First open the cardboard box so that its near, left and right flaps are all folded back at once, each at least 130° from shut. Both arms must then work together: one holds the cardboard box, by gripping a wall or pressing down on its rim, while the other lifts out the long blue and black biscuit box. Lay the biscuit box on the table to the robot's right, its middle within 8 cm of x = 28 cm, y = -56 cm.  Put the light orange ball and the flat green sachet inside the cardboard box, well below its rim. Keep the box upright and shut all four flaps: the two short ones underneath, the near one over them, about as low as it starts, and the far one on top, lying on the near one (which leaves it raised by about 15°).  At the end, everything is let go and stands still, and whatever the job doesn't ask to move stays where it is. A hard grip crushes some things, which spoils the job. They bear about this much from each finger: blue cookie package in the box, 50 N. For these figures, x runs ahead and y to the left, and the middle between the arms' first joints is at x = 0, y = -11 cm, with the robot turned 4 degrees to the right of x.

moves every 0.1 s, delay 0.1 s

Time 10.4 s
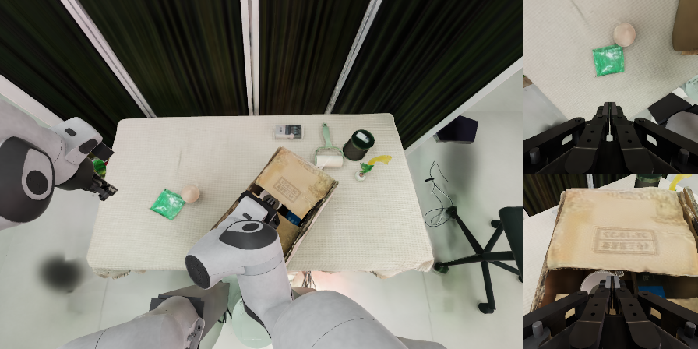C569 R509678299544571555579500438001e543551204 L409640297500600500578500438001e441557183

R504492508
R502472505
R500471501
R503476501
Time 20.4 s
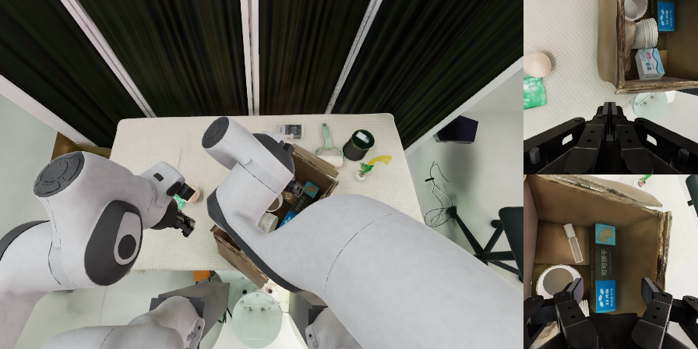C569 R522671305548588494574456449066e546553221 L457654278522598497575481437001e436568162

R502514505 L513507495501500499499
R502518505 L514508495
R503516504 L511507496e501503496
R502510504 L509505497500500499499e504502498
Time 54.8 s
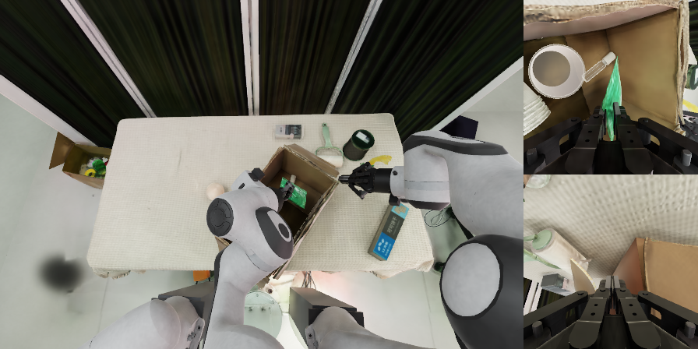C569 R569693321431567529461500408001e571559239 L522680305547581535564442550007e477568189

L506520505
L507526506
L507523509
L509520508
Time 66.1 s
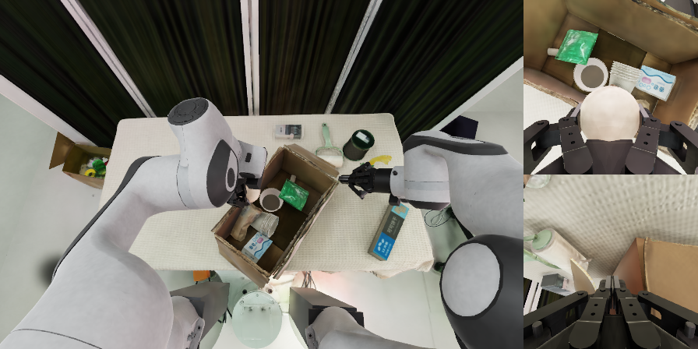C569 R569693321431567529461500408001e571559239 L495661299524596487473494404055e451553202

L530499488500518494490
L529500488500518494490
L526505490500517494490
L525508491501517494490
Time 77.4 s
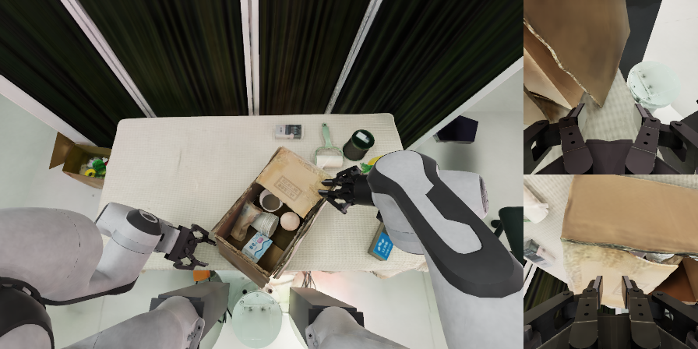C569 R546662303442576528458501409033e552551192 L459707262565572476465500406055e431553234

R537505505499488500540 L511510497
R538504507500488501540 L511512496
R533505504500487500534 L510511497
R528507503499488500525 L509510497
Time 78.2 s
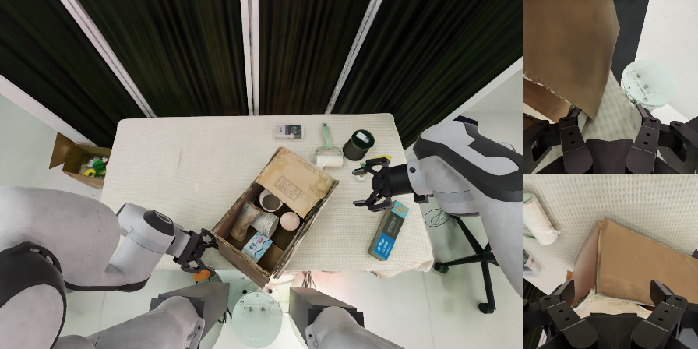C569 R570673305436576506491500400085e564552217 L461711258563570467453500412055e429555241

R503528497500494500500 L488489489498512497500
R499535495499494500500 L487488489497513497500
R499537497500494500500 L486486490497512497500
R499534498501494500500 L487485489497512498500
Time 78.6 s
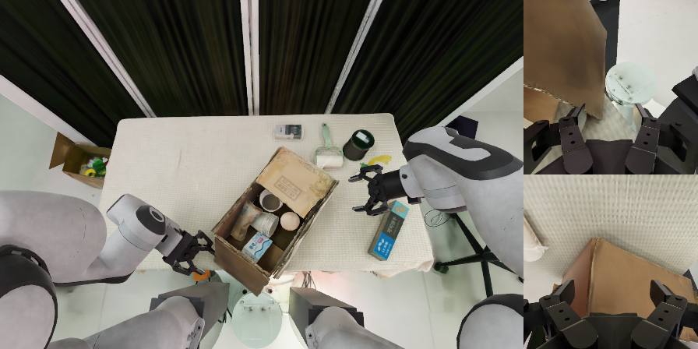C569 R571687303435576500500499400085e568555229 L457707254559566454438501422055e428554239

R497533497500494500500 L487484488497512498500
R497535497500494500500 L487483490497512498500
R498535498500495500500 L487482490496512497500
R498534498500495500500 L488480491496513497500
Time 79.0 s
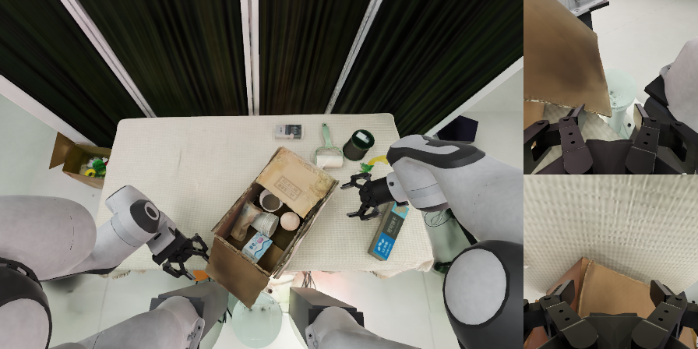C569 R570701302436576494508499400085e571560239 L452701249552562441425500434055e429553235

R498519499500497500500 L488473491496515498500
R499504501 L487467491497518498500
R501495502 L490462493497519499500
R500496500 L493462496496519499500
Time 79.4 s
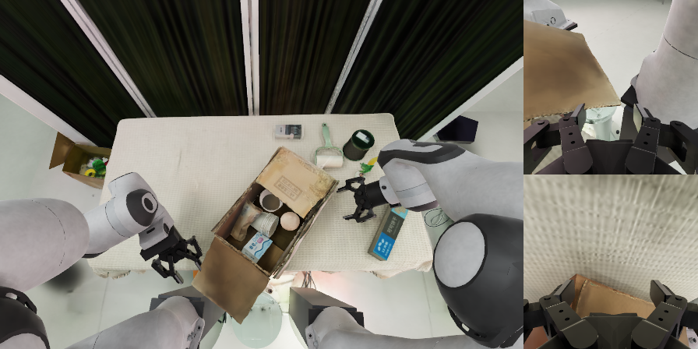C569 R569706302436576493511500401085e573563244 L447688246538558428411501454055e432552229

R500500498 L497477498497512499500
L500478502499503501500
L502473503501497501500
L503462504502497501500
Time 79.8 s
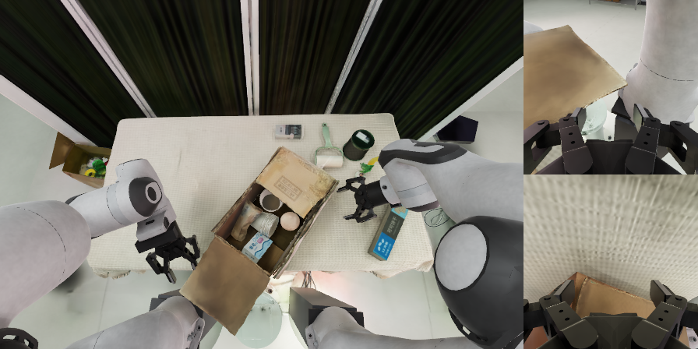C569 R569706301436576492511499401085e573562244 L447678247531556423407501462055e436551220

L508463509503496502500
L512468511503494502500
L514470513503493502500
L508480507502496501500
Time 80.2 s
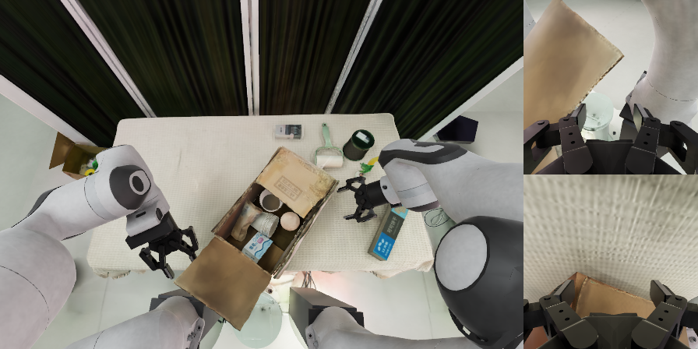C569 R569706301436576492511499401085e573562244 L451664252536561429411500455055e441551207

L511484509502492502500e499502484
L517485516502486502500e498502485
L517483517503488502500
L518486516503489503500
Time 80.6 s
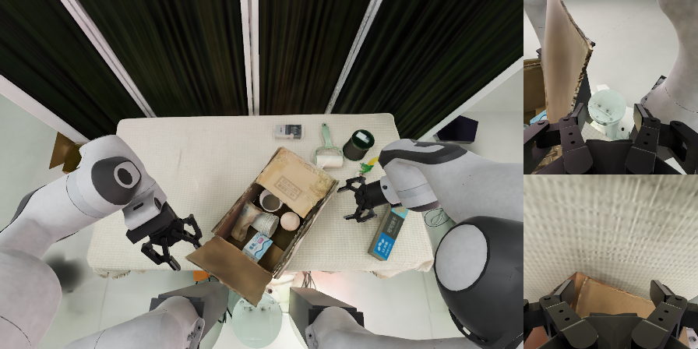C569 R569706301436576492511499401085e573562244 L457658258544564438418501443055e442552200

L523491520503486503500
L520493518503488502500
L519499517502491503500
L522505520502490504500
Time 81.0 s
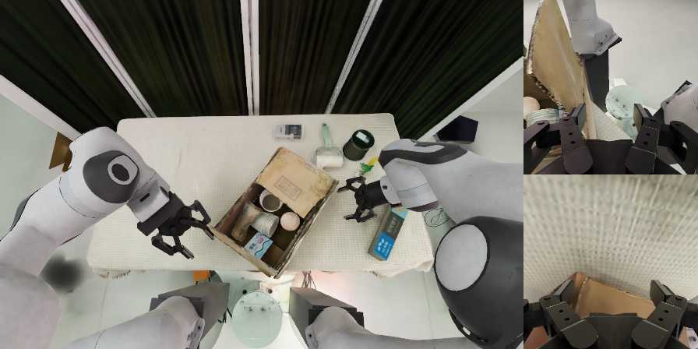C569 R569706301436576492511499401085e573562244 L465655266552568448429500430055e443553197

L527508525503489504500
L518504515502493502500
L515509513502494502500
L517517516502492503500
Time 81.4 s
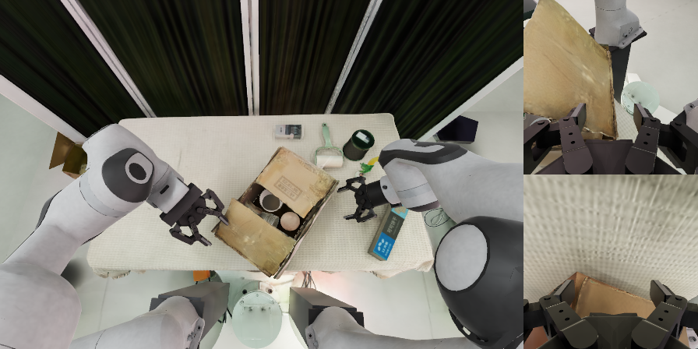C569 R569706301436576492511499401085e573562244 L473658274555572457438500421055e444552198

L523522519502492503500
L516515511501495502500
L510512509501496502500
L508512507501496502500
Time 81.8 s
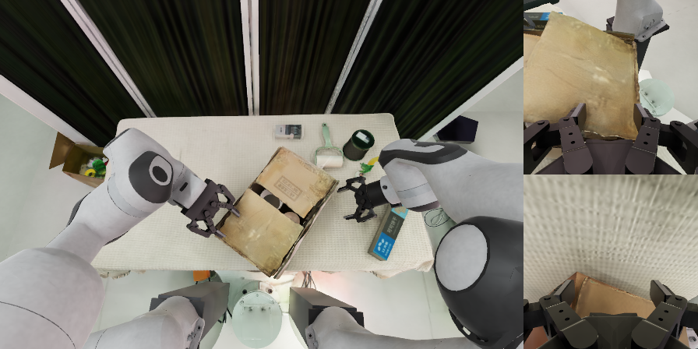C569 R569706301436576492511499401085e573562244 L480665280556575464445501416055e444552203

L510515506500497502500
L508512504500498501500
L505508505501498501500
L505505504
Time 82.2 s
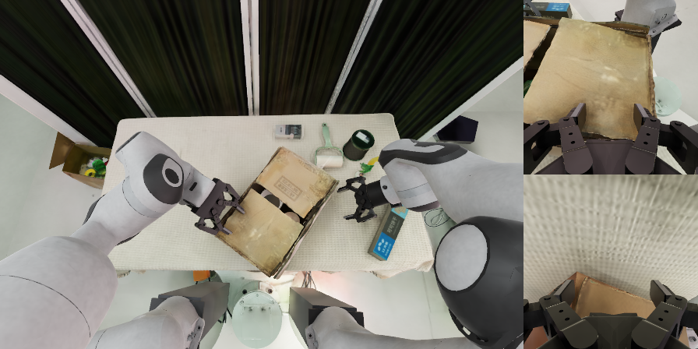C569 R569706301436576492511499401085e573562244 L483670282556576467448500414055e443551206

L505506502500498501500
L504506502
L504506502
L504505502500499501500
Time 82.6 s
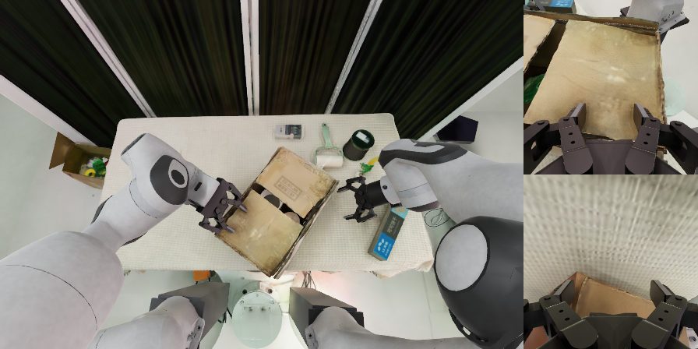C569 R569706301436576492511499401085e573562244 L485672283556577468450500413055e443551208

L503503502
hold
hold
hold
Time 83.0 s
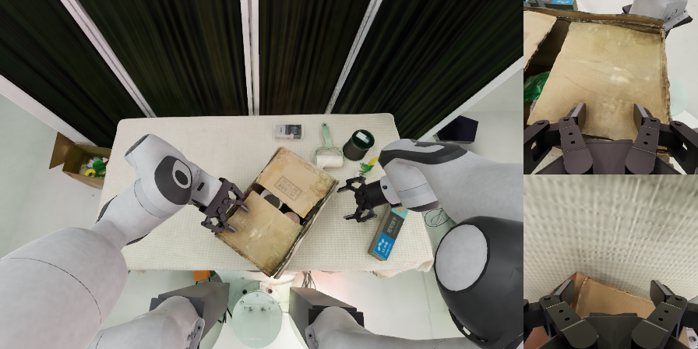C569 R569706301436576492511499401085e573562244 L485673284556577468451500413055e443551209

hold
R495507500 L493487503500498500530
R490513500 L486474506500496499530
R489514501 L484473505500497499527
R488515502 L478487501500492499517
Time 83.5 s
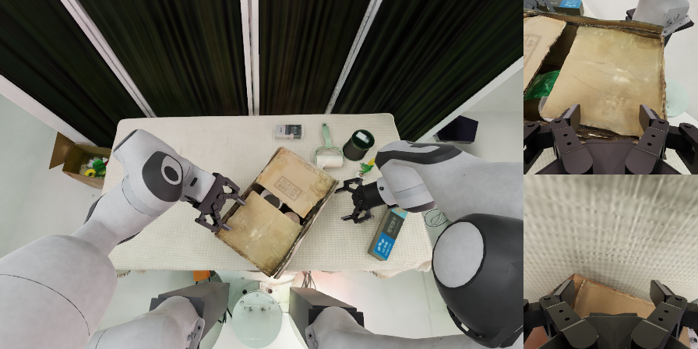C569 R566709301436576492511499401085e573564246 L481665286558577471454501411077e444551204

R488515502 L471499502499486499508
R488514497 L462501502500482497500
R490509493 L464499502500483497500
R493503492 L471504501500483497500
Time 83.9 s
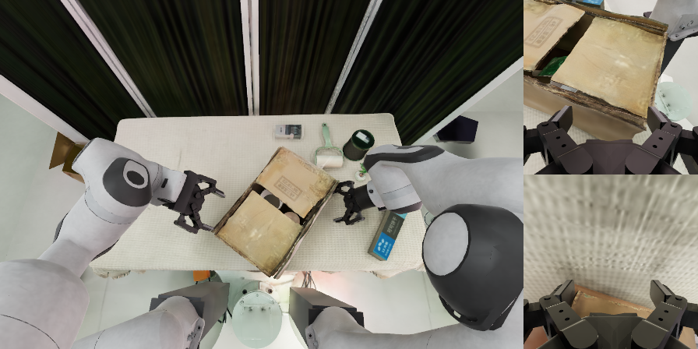C569 R562714300436576492511499401085e572565248 L468665288565574485477501403085e445552199

R493502492 L473508501500483498500
R504498489501498502500 L477519500500485499500
R516491486500497504500 L480527499500488499500
R518490488500498505500 L488523500500493499500
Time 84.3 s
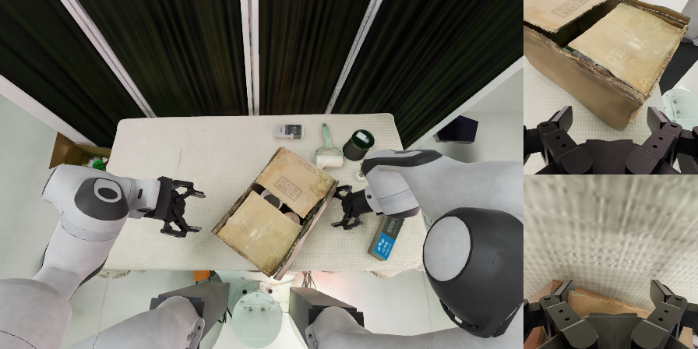C569 R563713295434575491513499401085e573564247 L458672288568573499499500400085e445553199

R516489491500496504500 L494525499500495499500
R511490492499494503500 L499528500500496499500
R513487492498493504500 L500536497501496499500
R516486491499494504500 L501538498501496499500
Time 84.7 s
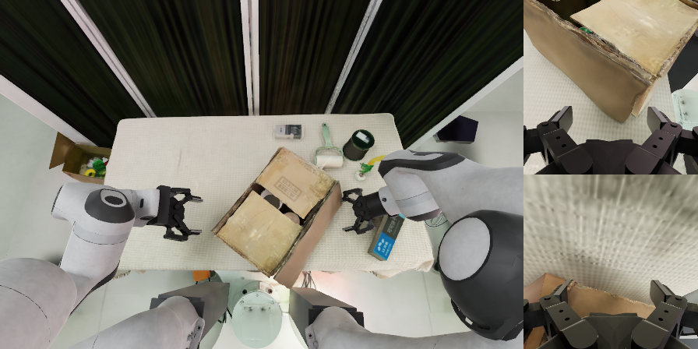C569 R569708291431571485520499402085e576564244 L457684287569572504505500400085e441551209

R517486490499494504500 L501535500501495500500
R514487491499495503500 L502534499500495500500
R514485492499495504500 L501535498500495499500
R514484492499494504500 L501535499501495499500
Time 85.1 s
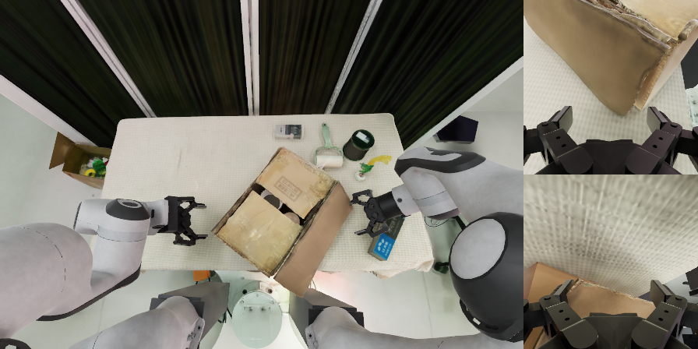C569 R575702287429567479528499404085e578563243 L457698286569571509513500401085e434551225

R514484492499494504500 L501534499501496500500
R514478493498493504500 L501519500
R515471492498491506500 L501504502
R515469493497490506500 L500496503
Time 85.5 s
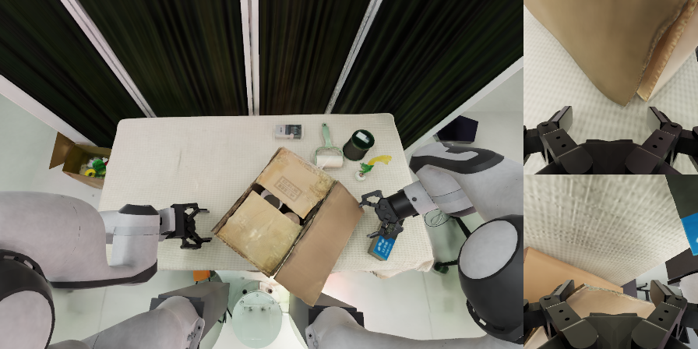C569 R581693283427561469538499408085e579563241 L457707287569571512517501401085e428554238

R513468496497490506500 L501499499
R508468497497490506500
R507466499497490506500
R503467503499493503500
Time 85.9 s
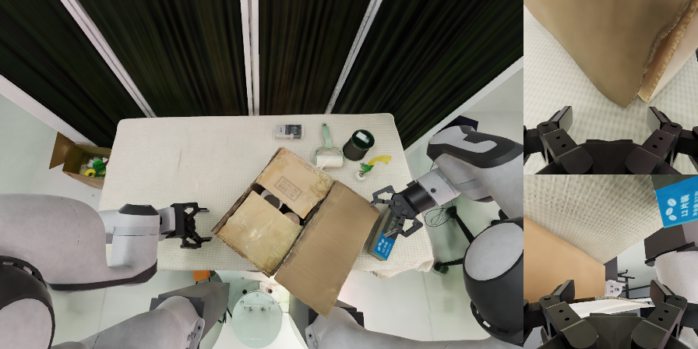C569 R585679281427553457551499414085e579562239 L457706286569571512516500401085e429554237

R498466506500495500500
R494465506501497499500
R490467509501497499500
R488471511501497499500
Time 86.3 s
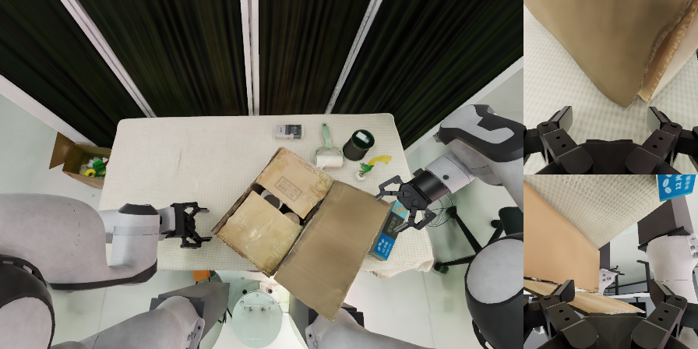C569 R584665283430554453556500417085e575559235 L457707286569571512516501401085e429554237

R486472513501497498500
R481474517502498497500
R478478519504500496500
R476482519504500495500
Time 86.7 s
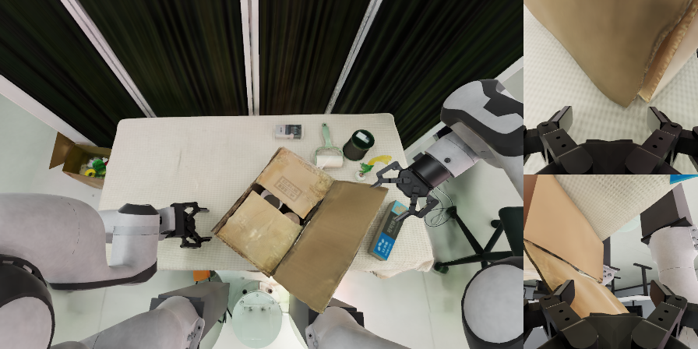C569 R577654290434559453558499419085e571556231 L457707286569571512516501401085e429554237

R474487520504500495500
R472491521504501495500
R471494522504501495500
R470501521504502495500
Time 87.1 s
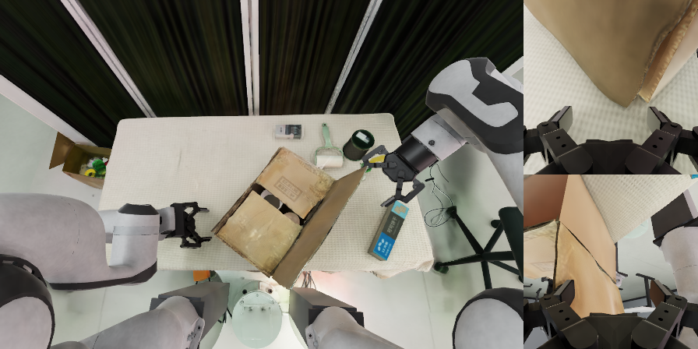C569 R566649298440567456558499418085e566554227 L457707286569571512516501401085e429554237

R470505520503503496500
R470510520503504497500
R472513519503504497500
R472515519503504497500
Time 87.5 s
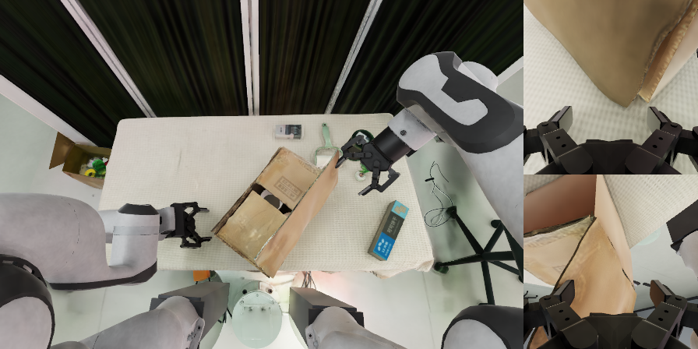C569 R554652306442572462554499416085e563554227 L457707286569571512516501401085e429554237

R474516516502503497500
R483511512
R488510509501501499500
R491511508
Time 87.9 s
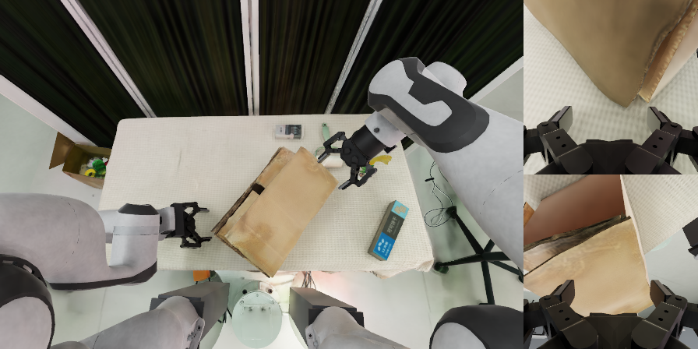C569 R547657311443575465551499414085e562554229 L457707286569571512516501401085e429554237

R488513508501501500500
R489512507501501500500
R492508506
R494505504501501500500
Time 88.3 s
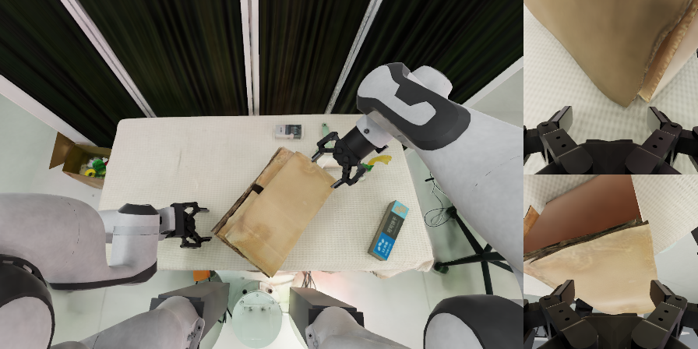C569 R543661313444576467551500414085e562555231 L457707286569571512516501401085e429554237

R494506504
R494506504500501499500
R494507505
R493506505
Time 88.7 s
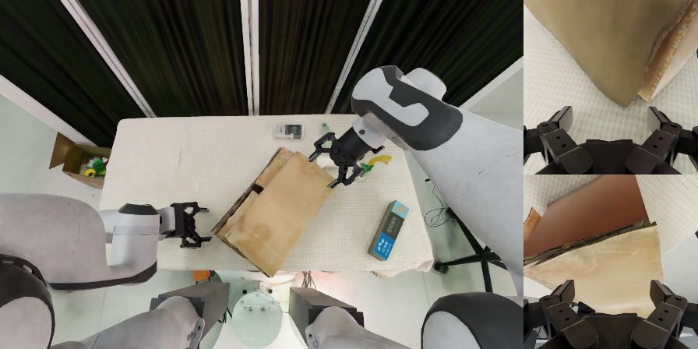C569 R541663314444576467550499413085e561555231 L457707286569571512516501401085e429554237

R496504504
R498501503
R499500502
hold
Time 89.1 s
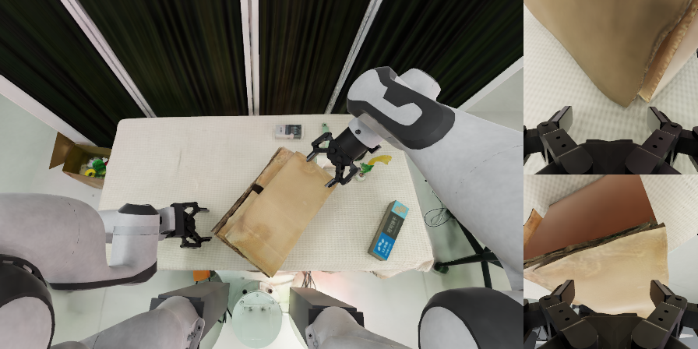C569 R540664315444576467550499413085e561555232 L457707286569571512516501401085e429554238

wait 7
R508488506 L505505501
R515476511 L511511502500499500500
R515477510 L511511502
R514479509 L512511503
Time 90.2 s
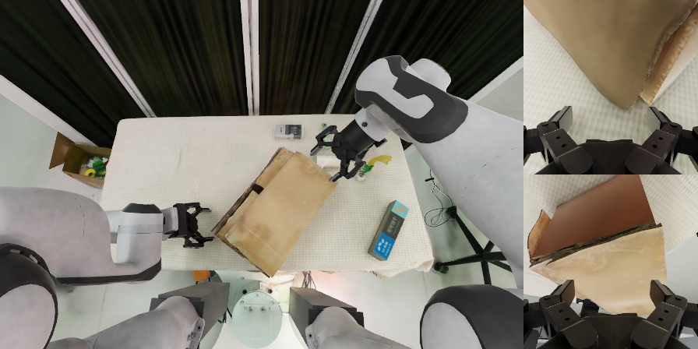C569 R545657319444576468549500413085e562556233 L460710286569571512517500401085e428555242

R514480510 L511510504
R514480510 L511510503
R516478509 L508507505
R515479509 L505502509
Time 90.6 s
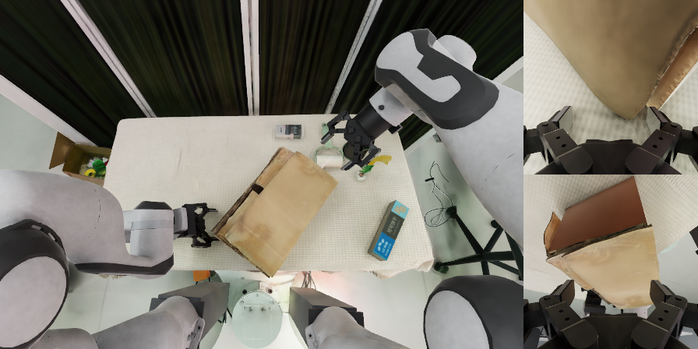C569 R550649322444576468549500413085e564556234 L464713288569571512517500401085e427558248

R513480509 L505501506
R507489503 L507503506
R500502498 L507503508
R499504499 L494497515500497499500
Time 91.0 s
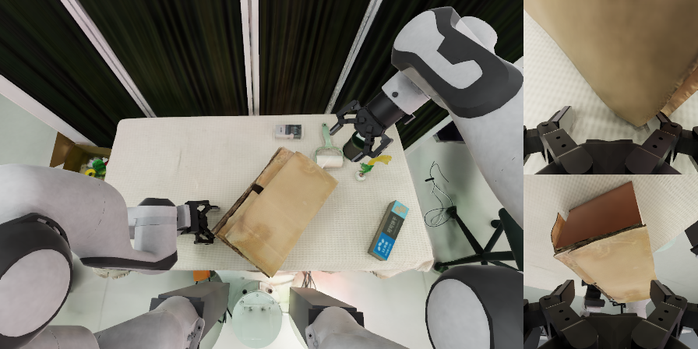C569 R553645324444576467550499413085e565557235 L466714291569571512517501401085e426558249

L480490517500496498500
R501499499 L471481519501494496500
L473478516501493495500
L479477513501493495500
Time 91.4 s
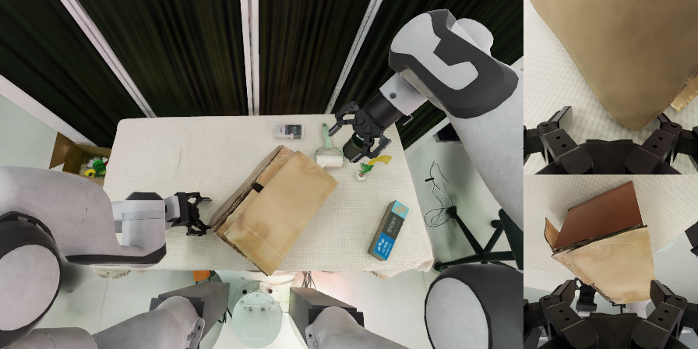C569 R553645325444576467550499413085e565557235 L456709298571568519525501403085e424557246

L479476514501493494500
L480472513502494494500
L482470511502495495500
L490477507501497497500
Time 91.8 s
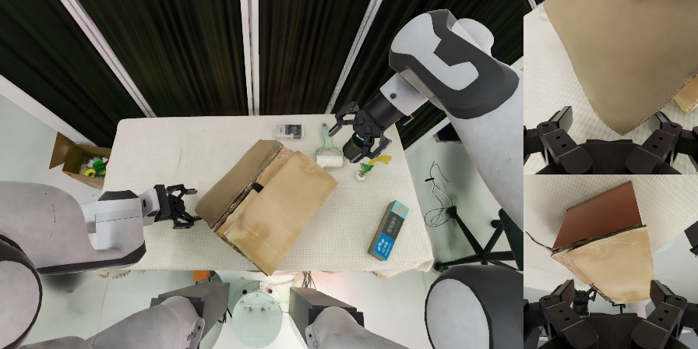C569 R553645324444576467550499413085e565557235 L447698304574562527534501406085e424555238

L494474504501498497500
L494470504501498496500
L492462505501498496500
L495474502
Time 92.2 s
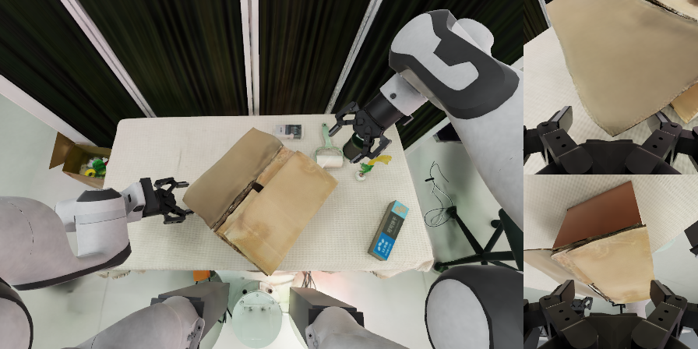C569 R553645324444576467550499413085e565557235 L444686307575558531537501407085e427552229

L503477498499502499500
L507473496499504500500
L507461496500505501500
L505473497
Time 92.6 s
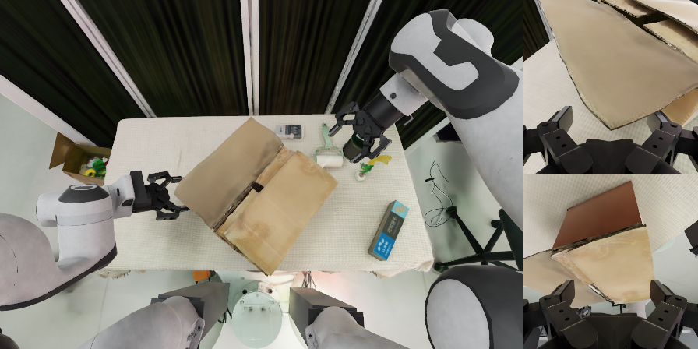C569 R553645324444576467550499413085e565557235 L445674307577558527533501406085e433551219

L511480492498503502500
L516479490498506503500
L520467489499507504500
L513477492499504502500
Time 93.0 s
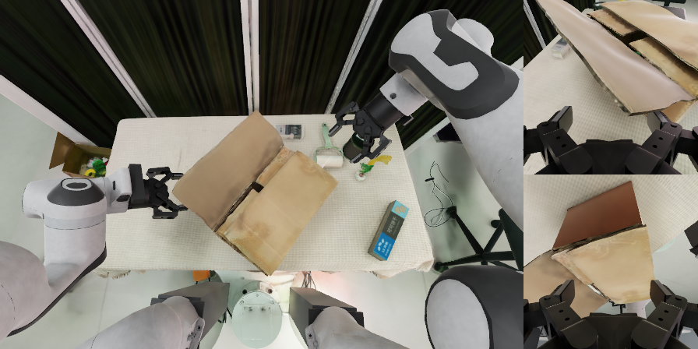C569 R553645324444576467550499413085e565557235 L451664304576562521526501403085e440551207

L515488487498505502500
L522490485498508503500
L530482482499510505500
L520486488500506504500
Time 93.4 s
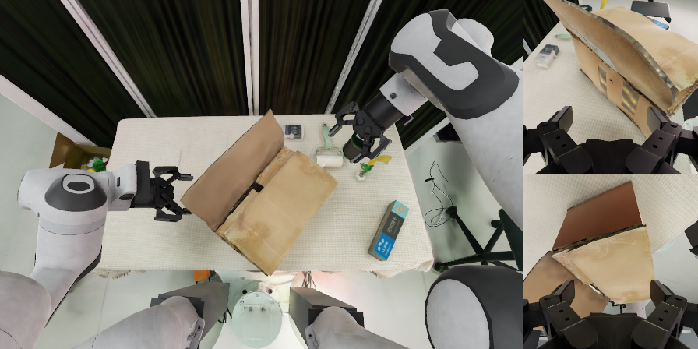C569 R553645324444576467550499413085e565557235 L459658298575565512515501401085e445553197

L519494486499506503500
L523498484499508504500
L533495480499510505500
L521495487500505504500
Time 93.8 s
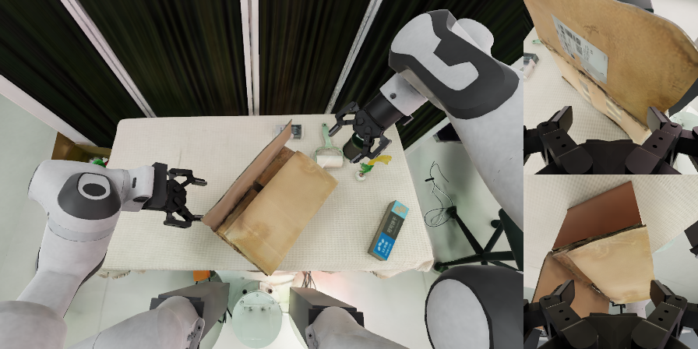C569 R553645324444576467550499413085e565557235 L469655292572570503503501400085e449556189

L519502486500505502500
L523508485500507502500
L534510480500509503500
L522505489500505502500
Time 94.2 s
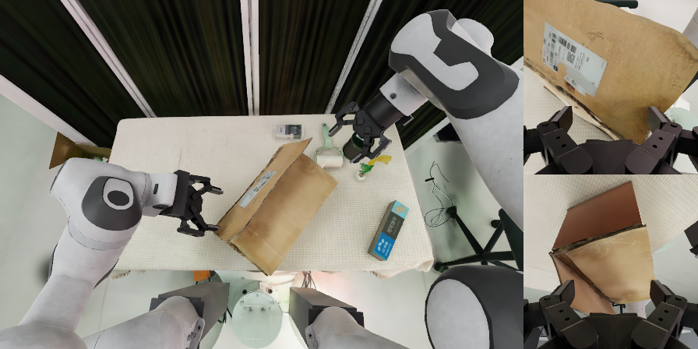C569 R553645324444576467550499413085e565557235 L478657285569572495492501400085e450558183

L517499487500507503500
L517495484500510503500
L517495485500508503500
L501490495
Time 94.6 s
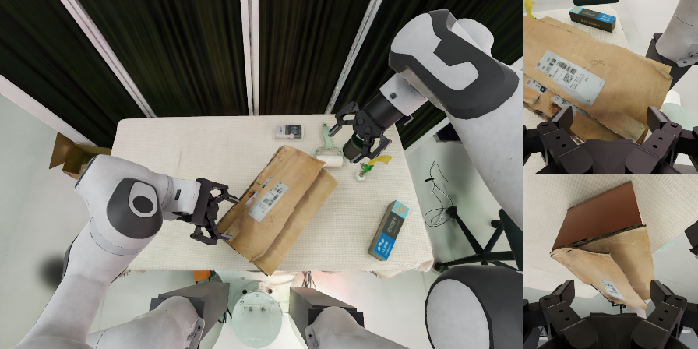C569 R553645324444576467550499413085e565557235 L486656280565575488481500402085e450560179

L488488501
L487485501
L492487500
L495491499
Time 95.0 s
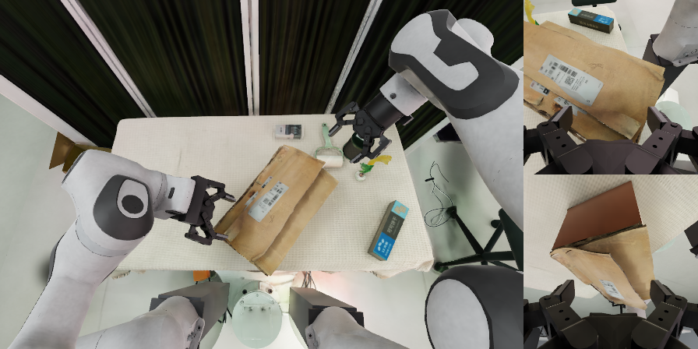C569 R553645324444576467550499413085e565557235 L481651281565575488481501402085e450561177

L495493500
L495494500
L495494500
L495493499
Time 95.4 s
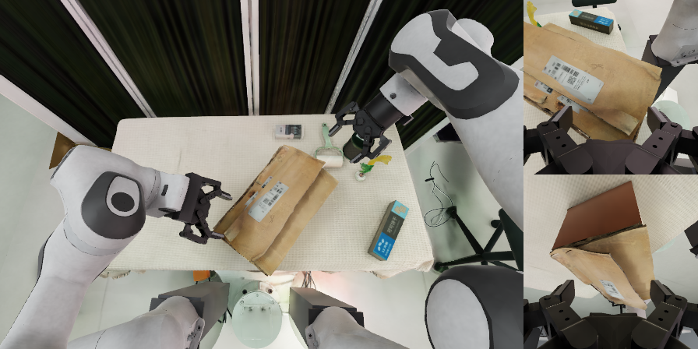C569 R553645324444576467550499413085e565557235 L479649281565575488481501402085e450561176

L496493499
L498495499
hold
hold
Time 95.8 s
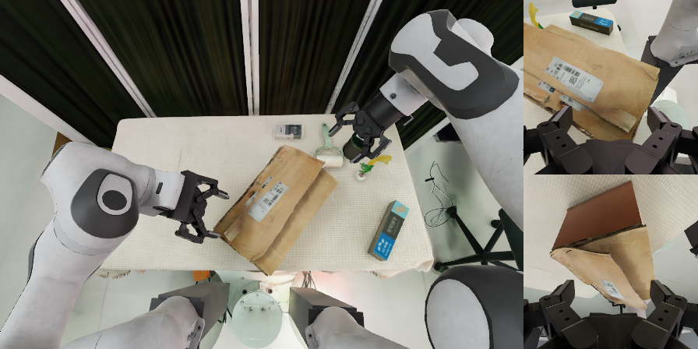C569 R553645324444576467550499413085e565557235 L478647281565575488481501402085e450562176

hold
hold
hold
hold
